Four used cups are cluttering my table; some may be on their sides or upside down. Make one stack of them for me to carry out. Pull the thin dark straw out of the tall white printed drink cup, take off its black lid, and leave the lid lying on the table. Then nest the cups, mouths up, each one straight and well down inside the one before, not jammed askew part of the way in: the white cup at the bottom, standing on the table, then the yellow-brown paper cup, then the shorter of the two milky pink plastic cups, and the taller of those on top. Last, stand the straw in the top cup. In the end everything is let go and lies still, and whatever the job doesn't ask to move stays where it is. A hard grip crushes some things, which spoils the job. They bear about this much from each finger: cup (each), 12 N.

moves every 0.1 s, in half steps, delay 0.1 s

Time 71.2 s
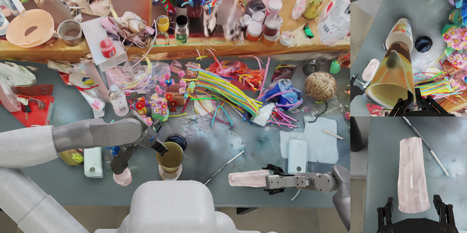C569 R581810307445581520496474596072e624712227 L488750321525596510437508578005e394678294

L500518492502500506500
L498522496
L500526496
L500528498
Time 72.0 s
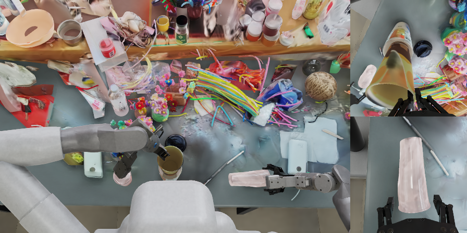C569 R581810307445581520496474596072e624712227 L488759321522597512437505577005e396680297

L498528496
L500528496
L500528496
L500528496
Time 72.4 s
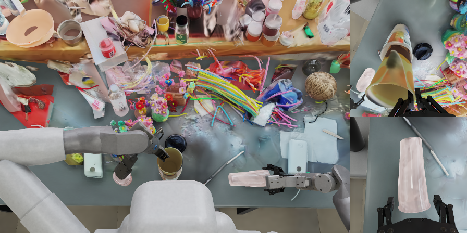C569 R581810307445581520496474596072e624712227 L488764321522597512437504578005e396682298

L500528496
L500528496
L500530496
L500530496e502506504
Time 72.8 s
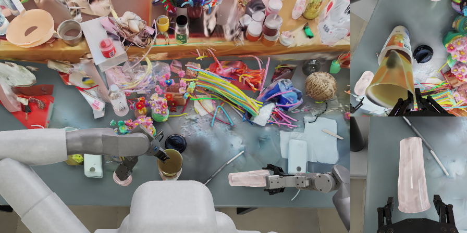C569 R581810307445581520496474596072e624712227 L488769321522597512437505578005e396685299

L500528496e504504504
L498526498
L500526498
L500518498
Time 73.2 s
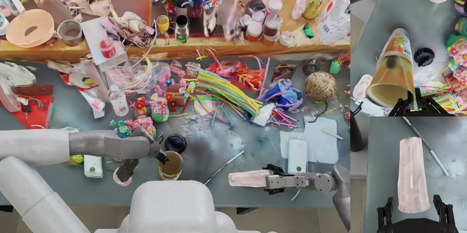C569 R581810307445581520496474596072e624712227 L488774321522597512437505578005e397686300

L500512498
L500510500
L500510500
L500510500
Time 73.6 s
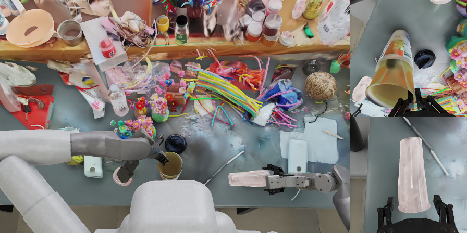C569 R581810307445581520496474596072e624712227 L488777321522597512437505578005e397688301

L500508500500500500511
L500504498500500500511
L500502498500500498508
hold
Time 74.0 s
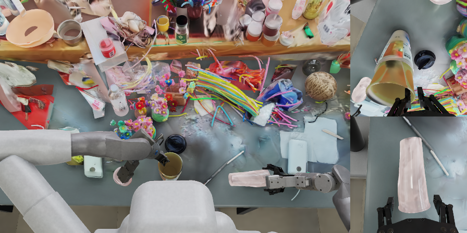C569 R581810307445581520496474596072e624712227 L488778321522597512437505578014e397688301

hold
hold
hold
L500490500
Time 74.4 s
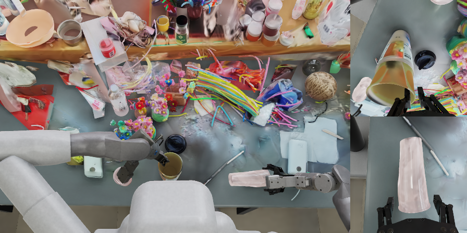C569 R581810307445581520496474596072e624712227 L488778320523597512437505578015e396689300

L498480500
L496474502
L494472504
L494470504500500502508
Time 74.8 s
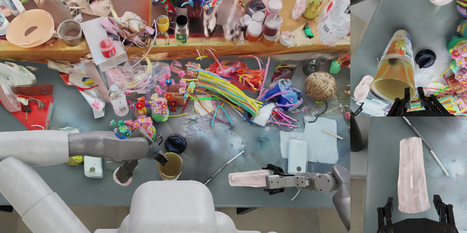C569 R581810307445581520496474596072e624712227 L487775320523597511437506578015e396687299

L494468504500500500508
L498476506502500500505
L500488504
L500496504
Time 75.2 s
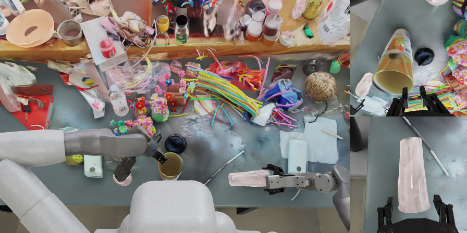C569 R581810307445581520496474596072e624712227 L486770320523597511437506578022e395685298

hold
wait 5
L496498502500492498500e494498494
L484492509496474492500e481496481
L471490512489454489500e468492466
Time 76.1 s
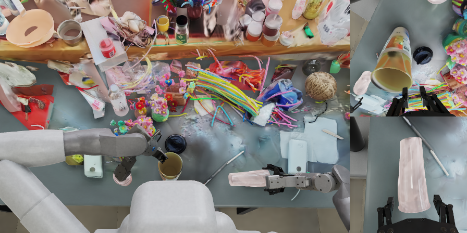C569 R581810307445581520496474596072e624712227 L486769321523597512433507574022e394684297

L461488516485442489500e464492458
L459488512487444491500e468494460
L469492510492462494500e476498471
L486498501496486498500e489500487
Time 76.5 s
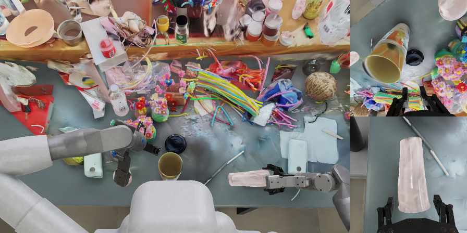C569 R581810307445581520496474596072e624712227 L479766324526596512412518544022e388683290

L496502498
hold
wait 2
L494516496492492502500e502502506
L475556491476472507500e513506519
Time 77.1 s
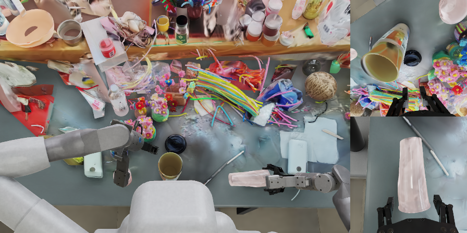C569 R581810307445581520496474596072e624712227 L478767324526596512410519540022e388683289

L449604481461448518500e524514535
L420634463450434531500e533522544
L407634443448434537500e537526546
L408612441458444538500e532524538
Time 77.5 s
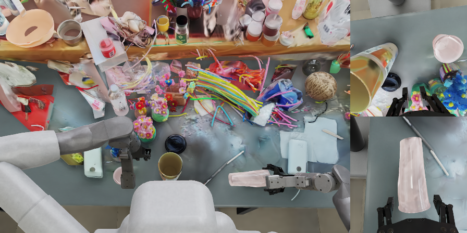C569 R581810307445581520496474596072e624712227 L466787318511599491401510498022e392685295

L435570456474464530500e524518527
L473530478489486513500e511508511
L494508494
hold
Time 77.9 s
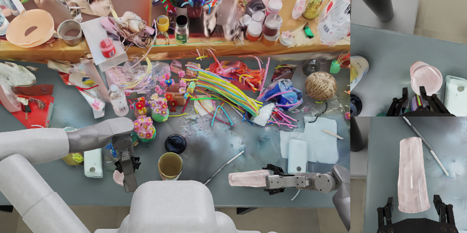C569 R581810307445581520496474596072e624712227 L456799311498597476403492476022e396688300

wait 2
L502506498498500500507
L502510496498500500506
L502512496
L500512498498500498500
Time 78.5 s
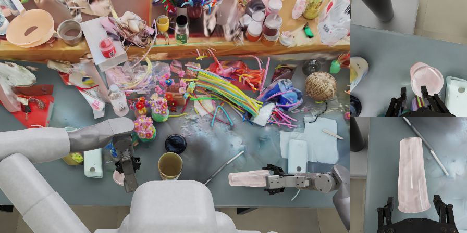C569 R581810307445581520496474596072e624712227 L456800311498597476403492476027e396689300

L498514498e494520498
L498514498e494522498
L500512496
L500510498
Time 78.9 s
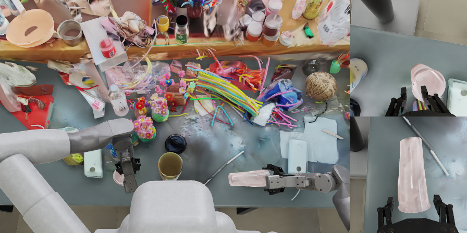C569 R581810307445581520496474596072e624712227 L456802311499597475403493476027e396692300

L500508500
L500508500
L500510500
L498510498
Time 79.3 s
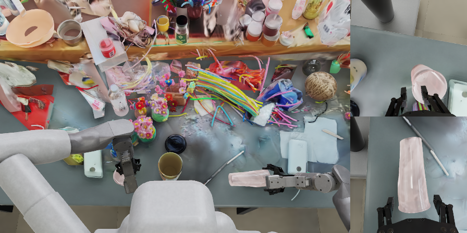C569 R581810307445581520496474596072e624712227 L456804311499597475403493476027e396693301

L498510498
L500510498e496516500
L500510498e496518500
L500506498
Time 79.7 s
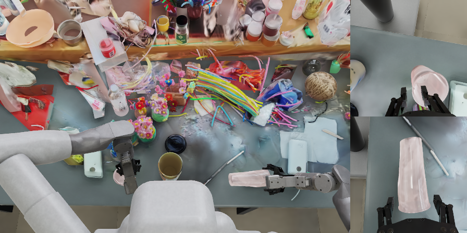C569 R581810307445581520496474596072e624712227 L456806310499597475403493476027e396694301

L498506500
L498508500
L500506500
L500506500
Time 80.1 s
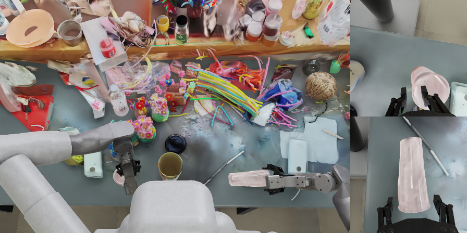C569 R581810307445581520496474596072e624712227 L456807310499597475403493476027e396695301

L500508500
L500506498
L500504498500500502495
L500502500500500502495
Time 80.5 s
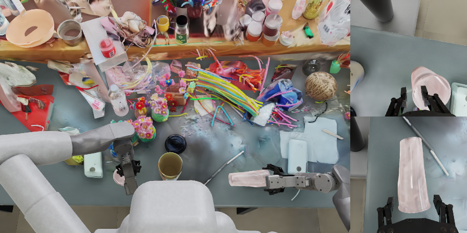C569 R581810307445581520496474596072e624712227 L456808310499597475403493476027e396696301

L500500498500500500492
L498500498500500500492
L498500498500500500492
L500500500500500500492
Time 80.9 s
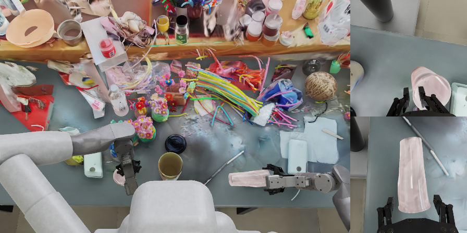C569 R581810307445581520496474596072e624712227 L456808310499597475403492476017e396696301

L500500500500500500493
L500500500500500500495
hold
hold
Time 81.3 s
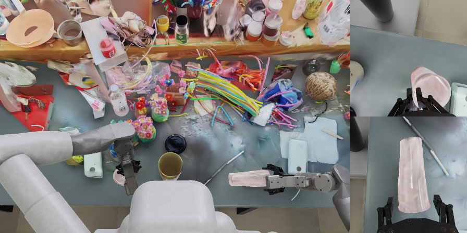C569 R581810307445581520496474596072e624712227 L456808310499597475403492476007e396696301

hold
hold
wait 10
L500492500
L500484500
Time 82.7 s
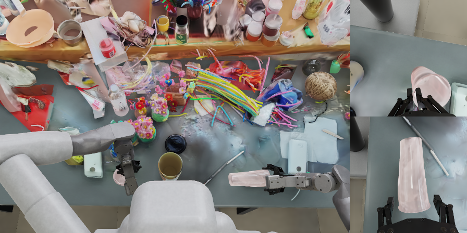C569 R581810307445581520496474596072e624712227 L455808310498597475403492476007e396696301

L502478502
L502478504
L502478502
L500478502
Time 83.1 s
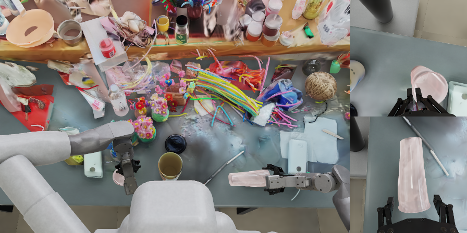C569 R581810307445581520496474596072e624712227 L455804310498597475403492476007e395694300

L500486502
L502494504
L502496502
L502496502
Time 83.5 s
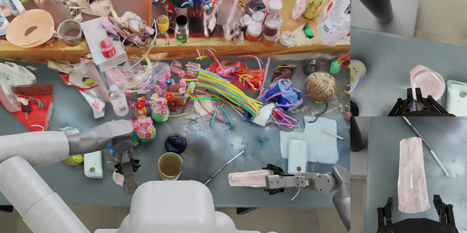C569 R581810307445581520496474596072e624712227 L455802310499597475403492476006e394693300

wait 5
L506492504500498500500e500496500
L519470517504488498500e500484498
L536438536510474495500e500468492
L549408543514464495500e497456488
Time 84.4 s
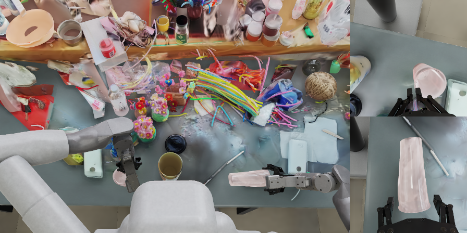C569 R581810307445581520496474596072e624712227 L458798312501597476405494469006e395691299

L554386541514458495500e497448482
L556372529512456493500e499442478
L551366515510458495500e496440472
L542370498508462496500e498444470
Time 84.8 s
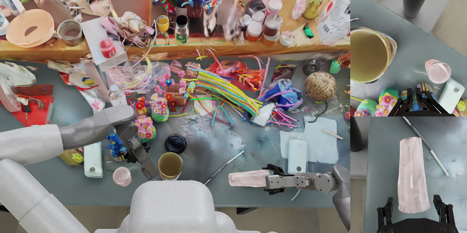C569 R581810307445581520496474596072e624712227 L469775317511598484420499441006e394681296

L535384484504466496500e496448468
L525404475502472498500e498456470
L517428475502480500500e499468478
L509456483502488500500e499482486
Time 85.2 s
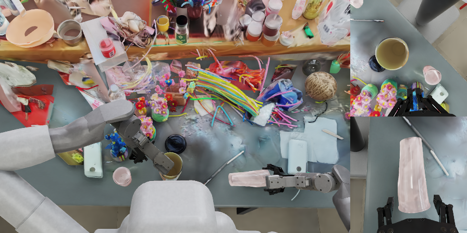C569 R581810307445581520496474596072e624712227 L476753313516598488436501423006e394671290

L504482496e500494494
hold
hold
hold
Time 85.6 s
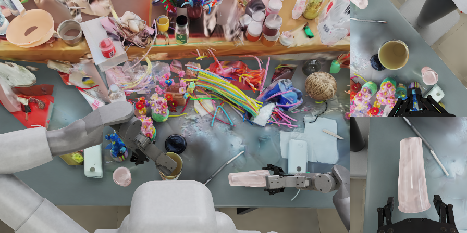C569 R581810307445581520496474596072e624712227 L477749311516598489438502421006e395669289

hold
L510500507498492500500e511498511
L538498526492476502500e538494534
L571498544488458503500e570494560
L591500545484452505500e588500569
L586504533484458507500e586506563
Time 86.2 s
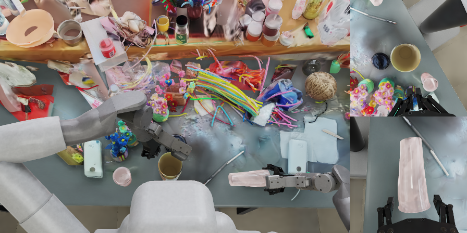C569 R581810307445581520496474596072e624712227 L486748317517598486457495410006e402668296

L561504519490474505500e561508543
L527504509496490500500e525506517
L508502504
hold
